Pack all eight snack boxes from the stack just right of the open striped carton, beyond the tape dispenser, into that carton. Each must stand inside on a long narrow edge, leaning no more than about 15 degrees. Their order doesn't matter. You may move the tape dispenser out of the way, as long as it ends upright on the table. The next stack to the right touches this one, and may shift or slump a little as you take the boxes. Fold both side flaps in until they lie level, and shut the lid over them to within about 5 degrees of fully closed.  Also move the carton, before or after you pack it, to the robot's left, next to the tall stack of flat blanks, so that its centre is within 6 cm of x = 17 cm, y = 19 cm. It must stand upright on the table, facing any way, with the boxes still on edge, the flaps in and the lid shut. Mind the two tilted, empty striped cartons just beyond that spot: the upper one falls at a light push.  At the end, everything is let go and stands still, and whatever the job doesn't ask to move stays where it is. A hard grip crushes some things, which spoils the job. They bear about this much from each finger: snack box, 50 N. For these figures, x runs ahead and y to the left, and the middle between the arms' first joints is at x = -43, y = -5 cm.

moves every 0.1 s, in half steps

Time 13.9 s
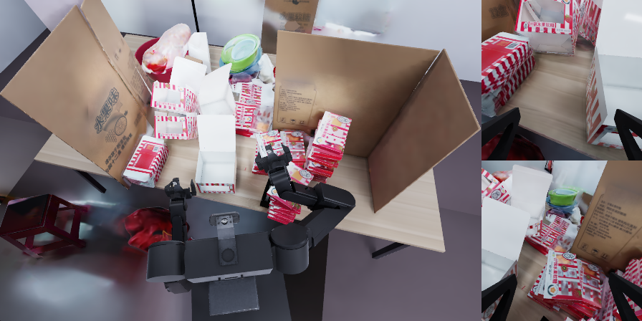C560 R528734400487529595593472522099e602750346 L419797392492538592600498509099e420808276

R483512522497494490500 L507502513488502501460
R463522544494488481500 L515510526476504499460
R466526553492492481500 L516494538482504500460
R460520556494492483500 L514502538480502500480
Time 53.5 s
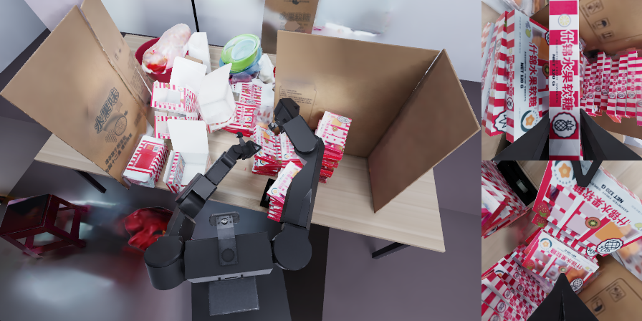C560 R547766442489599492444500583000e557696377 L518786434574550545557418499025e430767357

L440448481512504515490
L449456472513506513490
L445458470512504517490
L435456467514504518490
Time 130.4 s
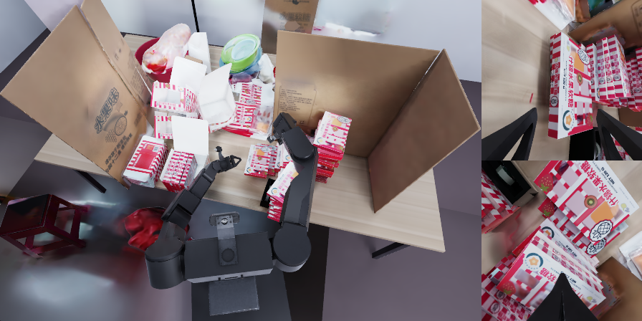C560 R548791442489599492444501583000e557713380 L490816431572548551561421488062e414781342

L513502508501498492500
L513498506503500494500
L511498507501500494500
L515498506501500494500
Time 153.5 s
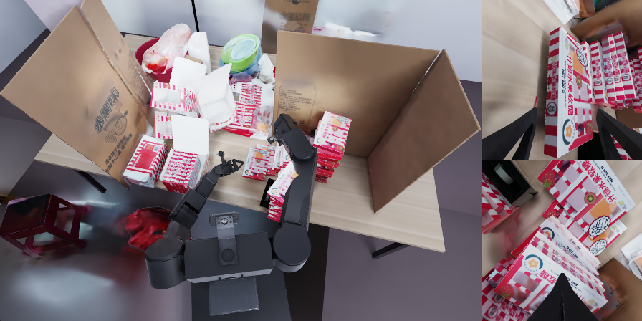C560 R548793442489599492444501583000e558715380 L495828432576541551554417486062e423782344

L536568480496502504500
L532564483
L530544487497502506500
L529518491497502506500
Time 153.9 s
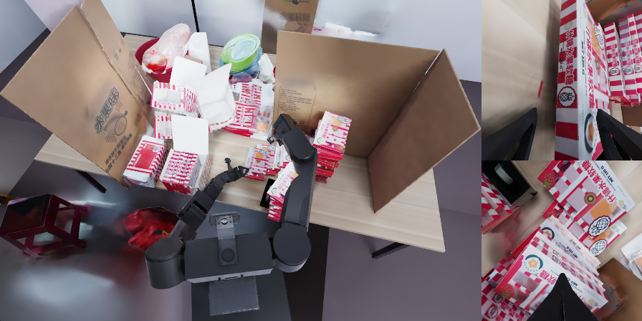C560 R548793442489599492444501583000e558715380 L502839428576543549555417489062e432782345

L532494500
L541492496
L535492496
L516494498
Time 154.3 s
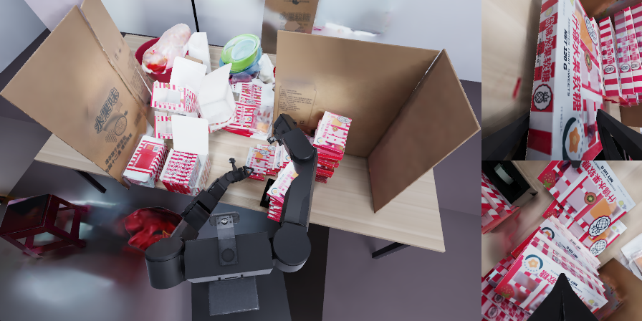C560 R548793442489599492444501583000e558715380 L509838427576542549554417488062e435782345

L500480502502502504494
L500460502504502504494
L518426502508504499485
L525420497508504499485
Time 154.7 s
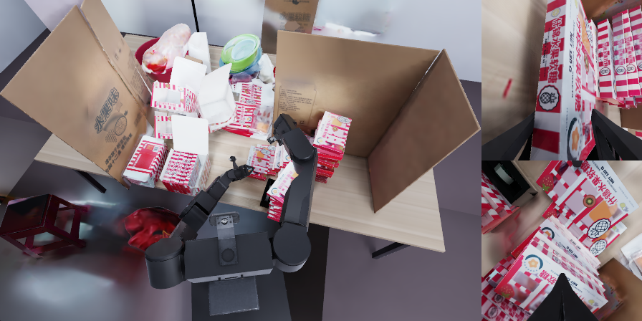C560 R548793442489599492444501583000e558715380 L510833427574546549557418491047e433783344

L537410492508504497489
L545404491508504497500
L531432493508504497485
L517464496508506499492
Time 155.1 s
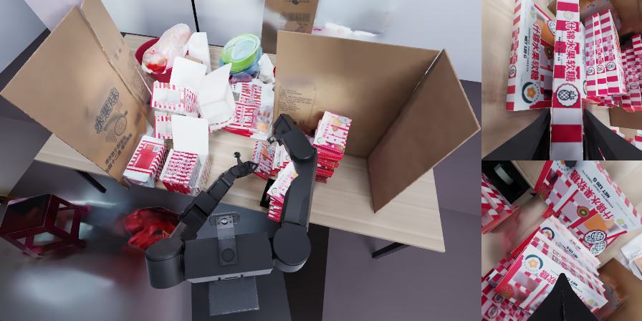C560 R548793442489599492444501583000e558715380 L516821426575544549555417489031e432784343

L502494496504502500485e489490509
L498496500504502502485e487490511
L494500501505504507485
L489492509506502505485
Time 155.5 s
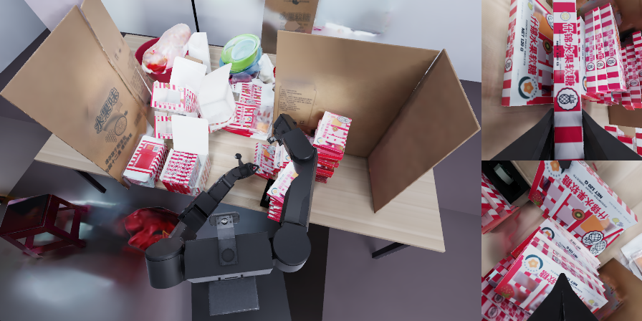C560 R548793442489599492444501583000e558715380 L518822424576544548554417490026e431784343

L477464509506502505492
L462436512506502505492
L439412501513502511492
L431400488518502518490
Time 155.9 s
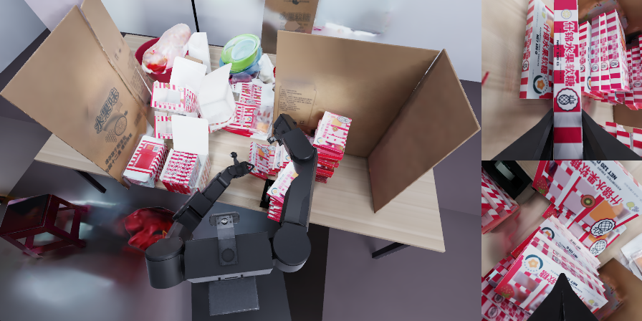C560 R548793442489599492444501583000e558715380 L508817423571551548561421493025e424784342

L429394472522504523490
L430400458521506527490
L429400454521508527490
L427398454521508527490
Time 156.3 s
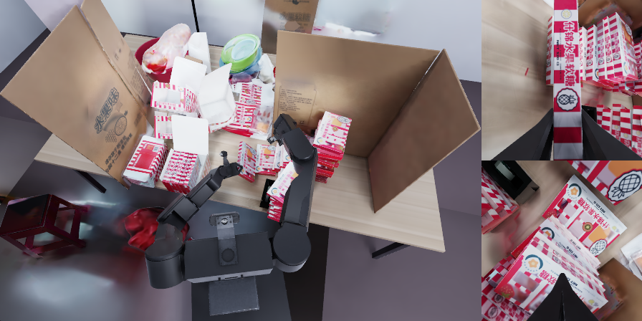C560 R548793442489599492444501583000e558715380 L492805415560562551576436489025e408780340

L424396459521506529490
L424398457521506529490
L426402456521506529490
L423408453521506530490
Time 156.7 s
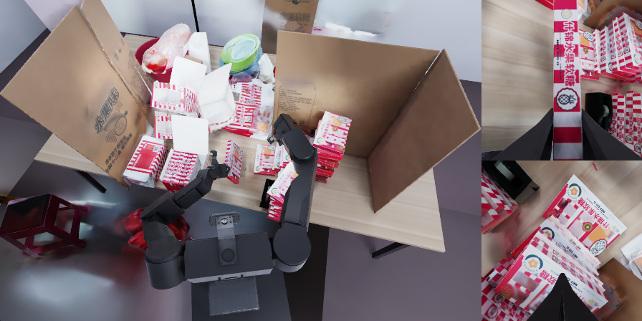C560 R548793442489599492444501583000e558715380 L476792406546570555588454485025e393771340

L423410453519506530490
L421410453519506530490e430424500
L421412451519506532490e432420496
L421418449517504530490
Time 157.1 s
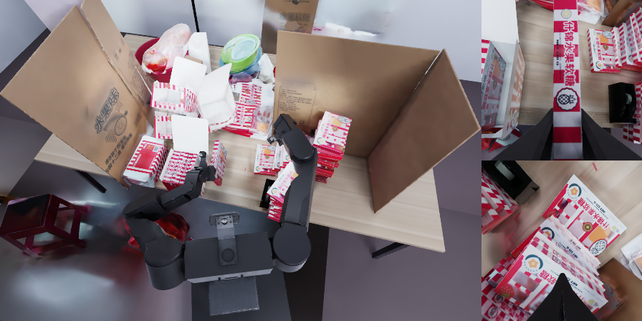C560 R548793442489599492444501583000e558715380 L459780397530575559595476482025e380758340

L426436462517506526490
L432454474516504522490
L440472481512502517490
L453482491513502513490
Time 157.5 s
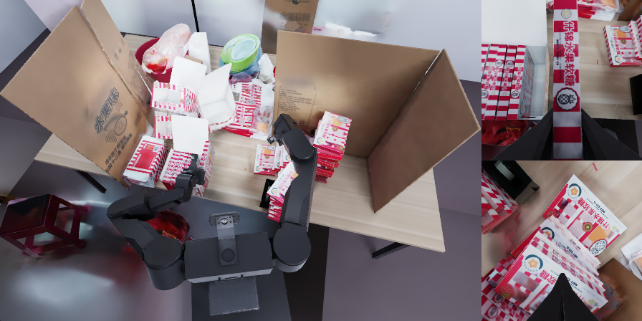C560 R548793442489599492444501583000e558715380 L446775393521574564597490479025e371748336

L456488499513500510490
L464494500509500507490
L468500496508500505490
L474504495506500505490
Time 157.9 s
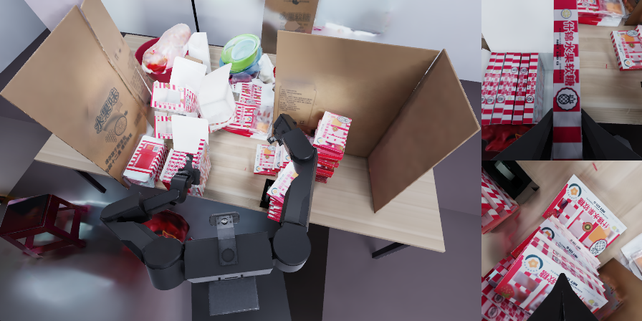C560 R548793442489599492444501583000e558715380 L441775394518571568598495479025e367746332

L474504495504500504490
L478498500506500505490
L474500499506498505490
L476500499506498505490
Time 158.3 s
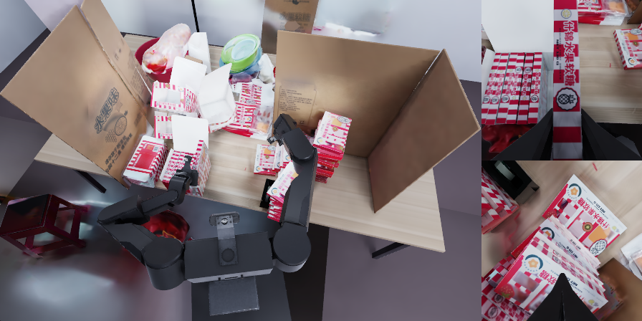C560 R548793442489599492444501583000e558715380 L438776394517570569598498478025e365746329

L476502499
L482498500
L484498498
L486496500
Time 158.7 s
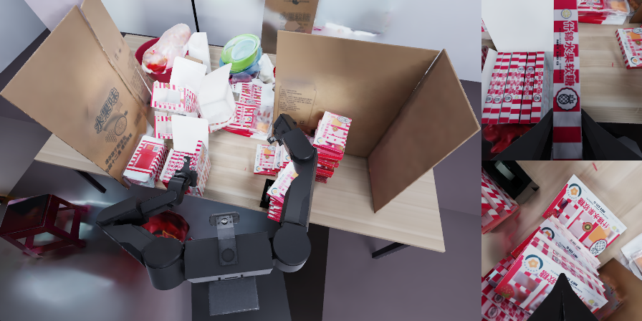C560 R548793442489599492444501583000e558715380 L437776394517570569598498478025e364745328

L488496501
L488494501
L488494501
L490496501
L496496500
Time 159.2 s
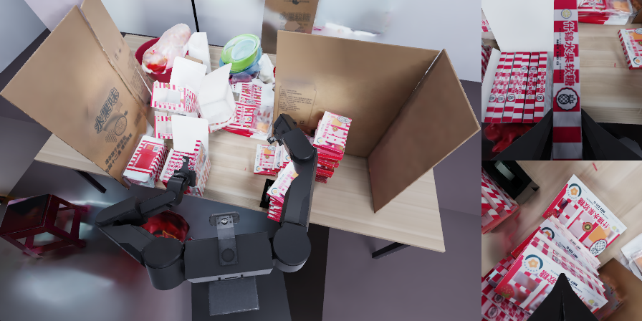C560 R548793442489599492444501583000e558715380 L436776394516570570598499479025e363745327

hold
hold
hold
R488526501507494493500 L495510506498500502490
R475554503514490485500 L491520511494500501490
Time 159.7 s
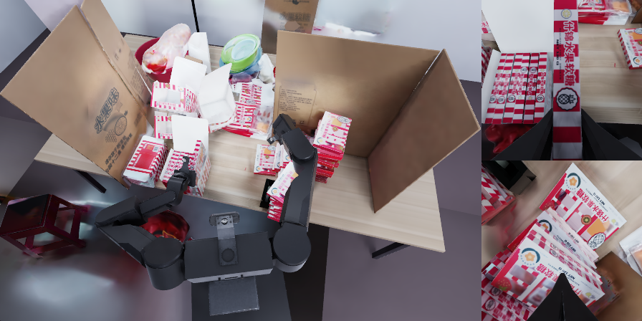C560 R549794444495600498443499582000e558716380 L436776394516570570598500478025e363745327

R453576491509486489500 L486530515492498501490
R466566482501490494500 L487524511494496501490
R462560484503490494500 L491522509494496501490
R468558498511488489500 L495524509494498501490
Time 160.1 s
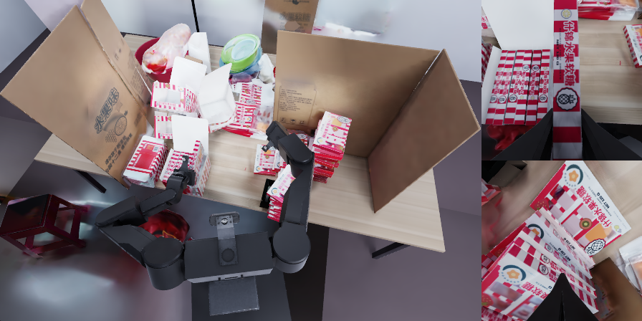C560 R544805444504600505437498578000e557722380 L434779396514572568598500479025e363746327

R455574491511486489500 L495532511492500501490
R464564482503490492500 L499526506494500499490
R462560484503490494500 L500522504
R472558501511488487500 L506520505
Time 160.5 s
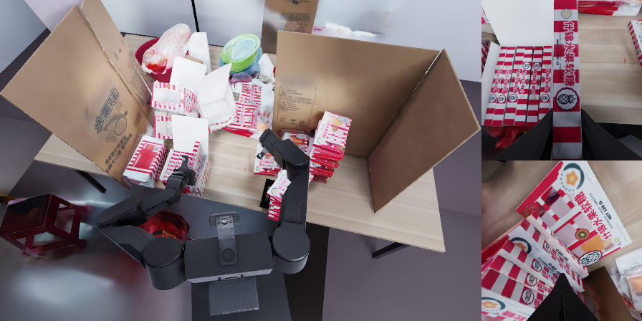C560 R538815444512598514431498573000e554730380 L432783398514573567598500480025e363746326

R460574494511486487500 L506524505
R472564483503492492500 L506518503
R477560485503494492500 L508520501
R486558502512492485500 L510524501
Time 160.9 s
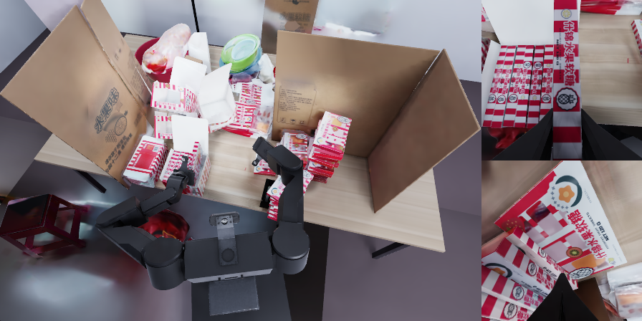C560 R532825444518596523425499566000e548738379 L432785398513573567598501480025e363747326

R476572497512492485500 L510532499
R478590481503494490500 L511524493
R498586484499498494500 L511516489
R515556492499500492500 L514520498492502499490
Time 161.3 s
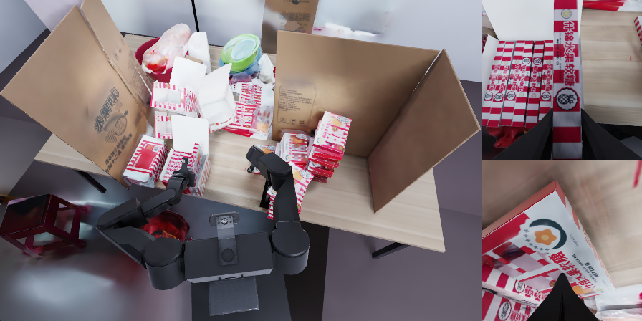C560 R525838444520594528421499561000e539746378 L431788398513573567598500481025e364749325

R519534488497500492500 L513528506486502500490
R506530481494496495500 L515538512486502502490
R496534477492494497500 L515548512486502502490
R493532473490494497500 L513556511490502503490e521528512
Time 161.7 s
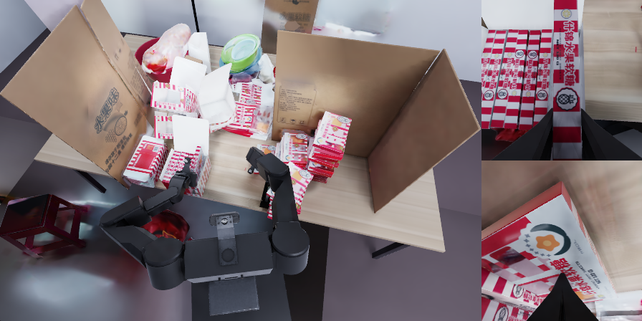C560 R525840443520594527419501558000e537747378 L432795399512579561598501480025e366751327

R491528471492492495500 L509562511494500503490e521532508
R491522473492492495500 L505570507495498506490
R487522468490490497500 L504570504495500508490
R481522468490490499500 L504562504495502508490
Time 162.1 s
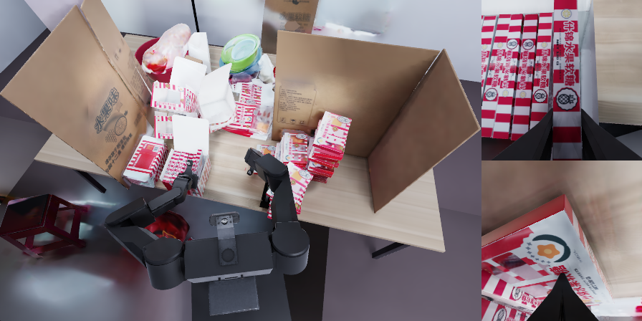C560 R523840442522594526416504555000e536747378 L431806401508580559598505480025e368755328

R477522467490488501500 L500556504495502506490
R476522467490488501500 L498550504497500506490
R476522465490488501500 L494548503499498508490
R476522465488488501500 L496544502498498504490
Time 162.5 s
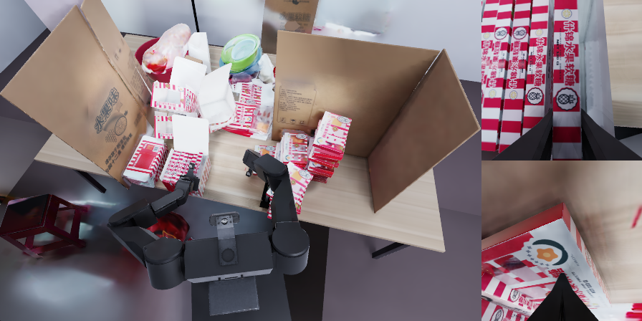C560 R520841439521595524413507550000e535746378 L430813402506580559597508479025e370758328

R476522465488488501500e492502499 L494538501
R477520467490490499500 L494540499494498497490
R472522465490488501500 L494542499494498495490e507524489
R466522464490486501500 L496528500e507520491
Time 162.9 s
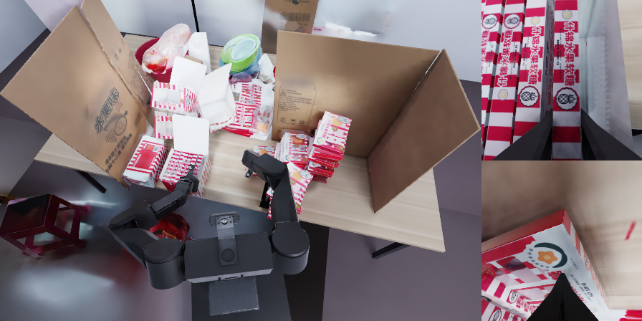C560 R518841438521595522411509545000e534745378 L429818402508580559598506479025e370760327

R466520464490486501500 L500516498
R464520462488486501500 L500516500496498502514
R464520464488486501500 L500516498
R464520466490486501500 L500516500
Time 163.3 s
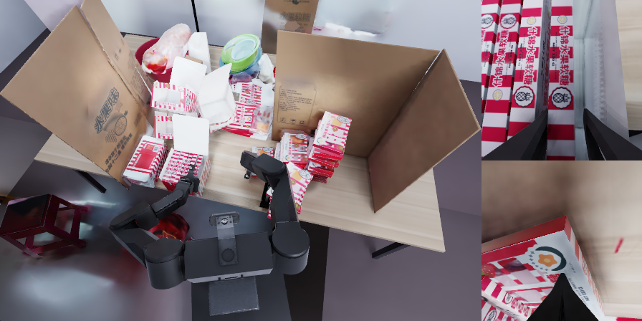C560 R515841435520596519409511540000e533744379 L430818402509580559598505479035e371761327

R464520466490488501500 L496514500498498502493
R462520464490486501500 L492502501498498502492
R462520464490486501500 L494492499498498502495
R466516464490488501500 L498478500
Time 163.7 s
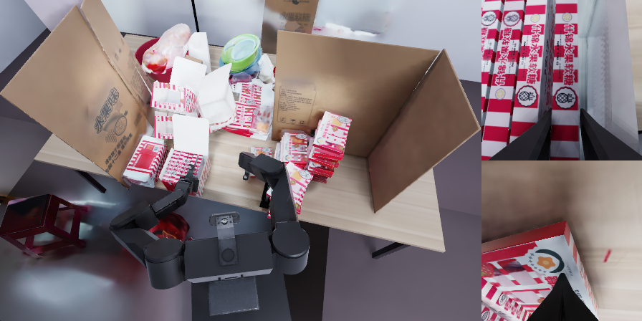C560 R512841433519597517407512534000e532743379 L429819402507581558598506480027e371761327

R469510468492490501500 L502468500
R479482473496492502500 L504460502
R490454483498498500500 L504450504
R518434500506510503500 L505416507502504498500
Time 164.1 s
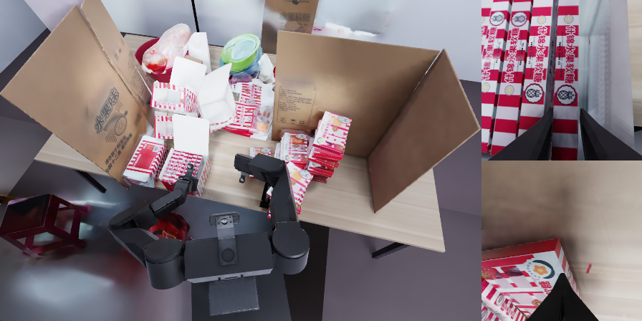C560 R506836428519597515406513531000e534741379 L428815401505583555598506481027e369758327

R556426524518526504500 L508388505
R573440516517534506500 L482380518494504495540
R564450505515534506500 L462398518479504494540
R552452504515534508500 L424412530474500499540e470434497
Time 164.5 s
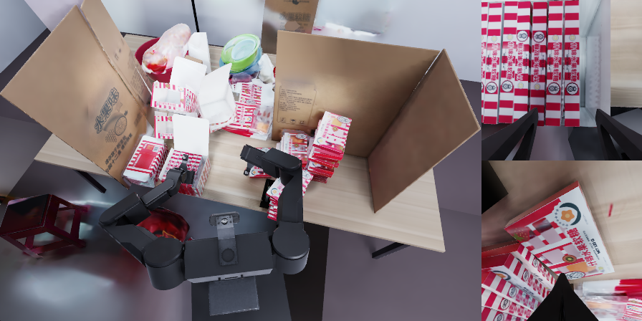C560 R519821433523594526415506553000e550737379 L423798401509590542597501477066e365747328

R550460500515534510500 L407420536472496501535e478436500
R539486494507520507500e552510486 L436452529486492500523
R521506490499508506500e525496495 L470472521502494502510
R516506498 L504490502
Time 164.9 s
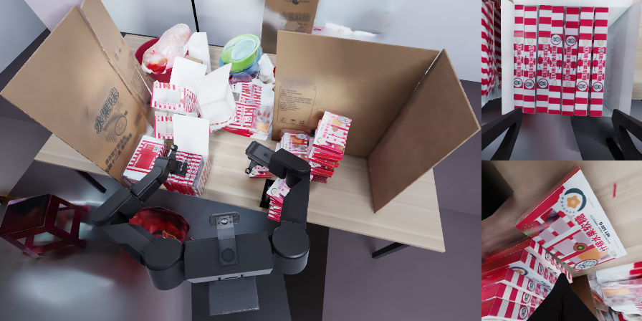C560 R523819432522594527422500563000e558739377 L413791405507594534598499481094e362741328

R510496503 L508494499
R510498501 L508494499
R510500499 L508494499
R510502499 L508496499
R510502499 L506496501
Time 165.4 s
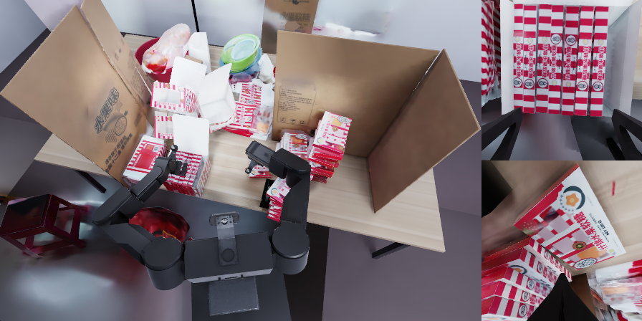C560 R523818432522593528422500563000e558739377 L413791405507594533598500481094e362741328

R510500501 L504494500
R506500501 L504494500
L504494502
L504496500
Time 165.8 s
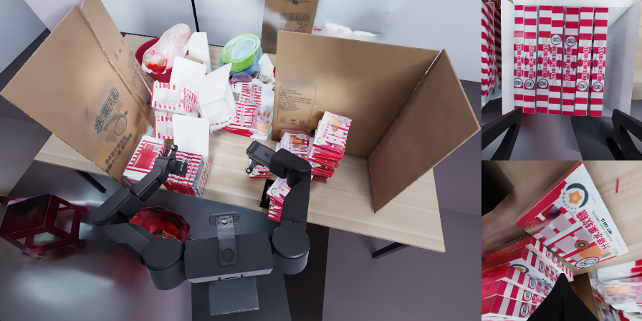C560 R524818432523593528422500563000e558739377 L413791405507594534598500481094e362741328

L502498500
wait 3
R501528512
R501554526
R512572534499502492500
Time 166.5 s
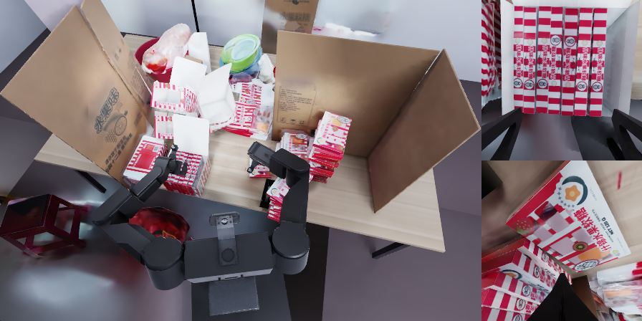C560 R526823436521594528422499563000e556739378 L413790405507594534598500480094e362740328

R498552520499502494500
R492558513
R498574516
R505578511496504496500
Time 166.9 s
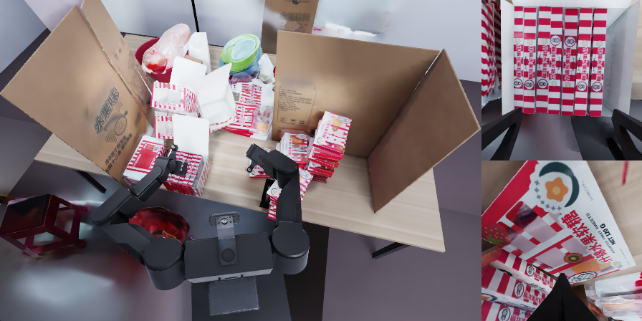C560 R524833441521593529422498562000e545742379 L413790405507594534598500480094e362740328

R500568496496502496500
R499554494
R491540487496502496500
R482536480494500497500
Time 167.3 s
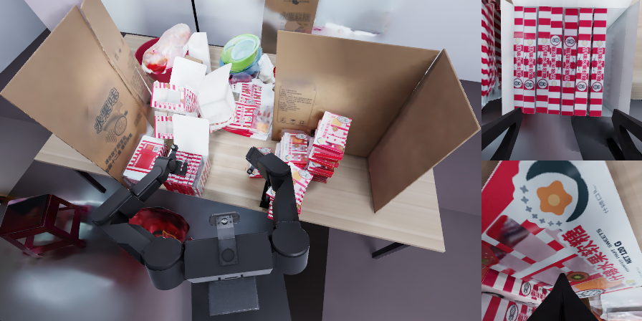C560 R525840442523593528423500563000e538746378 L413790405507594534598500480094e362740328

R469536472492498499500
R471532471492496499500
R471530469492496499500
R466530464492496499500
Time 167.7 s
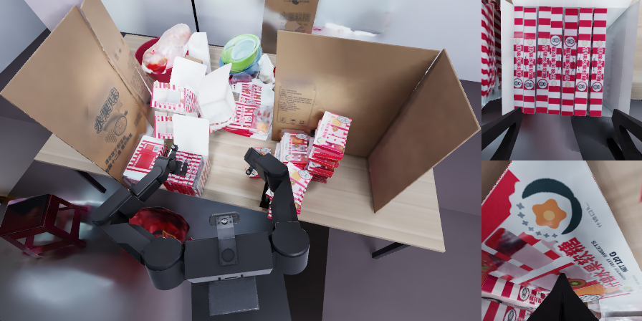C560 R524840441524593527423501563000e535747378 L413790405507594534598500480094e362740328

R460528461490496501500
R454530459490494503500
R448528458490494503500
R445530456487494505500
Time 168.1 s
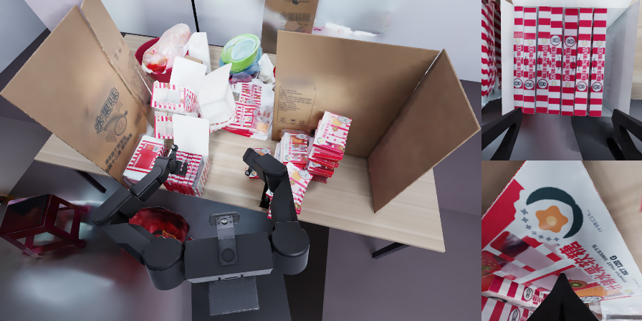C560 R523840440526593525423504564000e535747378 L413790405507594534598500480094e362740328

R440528457487494507500
R441528455489492505500
R439528455489492505500
R435528454489492507500
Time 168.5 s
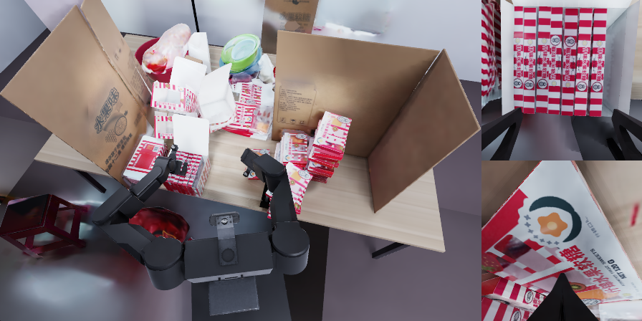C560 R520840437526594522423506563000e534747378 L413790405507594534598500480094e362740328

R437530455487492507500
R435530454487492507500
R435528454489492507500
R437528455489492505500
